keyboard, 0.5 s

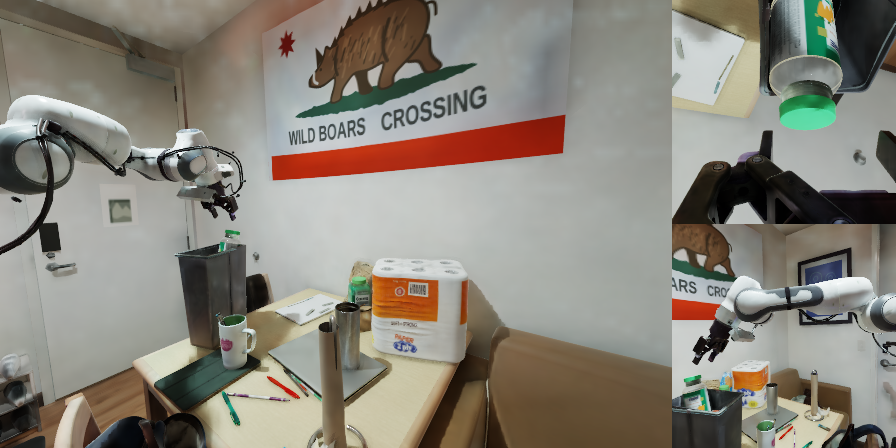R -441 84 1054, 4 85 53, -96 -11 26, 77. Camera 566, 0 11 99, 100 2 0

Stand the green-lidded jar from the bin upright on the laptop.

> d5 f43 w30 i2 e1 l1
